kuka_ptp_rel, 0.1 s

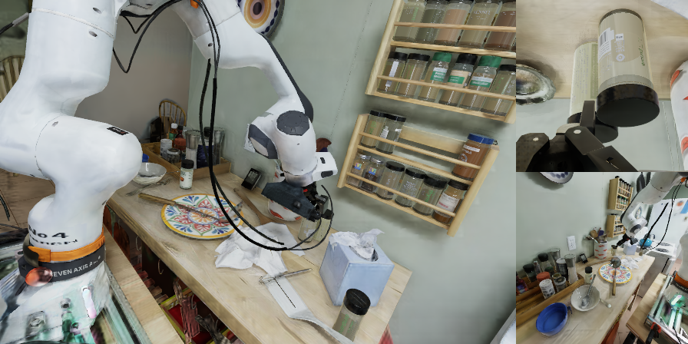R joints 42 13 -56 -135 91 159 -100, 568 -154 126, 58 7 -81, -11 99 1, 68. Camera -86 -517 503, 69 62 -37, 71 -68 18

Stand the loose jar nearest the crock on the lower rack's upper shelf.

PTP_REL {A1 -0.30, A2 0.87, A3 0.31, A4 0.48, A5 0.60, A6 -0.39, A7 -0.12}
GRIP(67.9)
